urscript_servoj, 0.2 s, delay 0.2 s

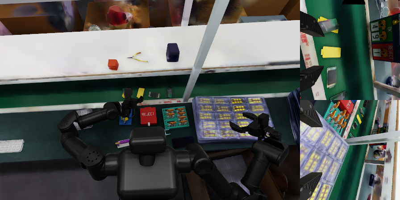R joints 44 -34 -83 -121 -27 46 83, 264 -555 265, 71 39 -59, 47 -88 -3, 108. L joints -71 52 -86 -119 105 18 59, 529 74 129, 70 -17 -69, -23 -97 1, 75. Camera -108 -19 1274, 47 -1 -89, -6 -100 -2
servoj([0.7678, -0.5866, -1.4437, -2.1149, -0.4693, 0.8092, 1.4573]) # right
rq_move(0) # right
servoj([-1.2306, 0.9012, -1.5081, -2.0693, 1.8349, 0.3069, 1.0222]) # left
rq_move(77) # left

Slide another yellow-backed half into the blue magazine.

servoj([-1.1959, 0.6763, -1.4845, -1.6628, 1.7818, 0.4309, 0.8439]) # left
rq_move(76) # left
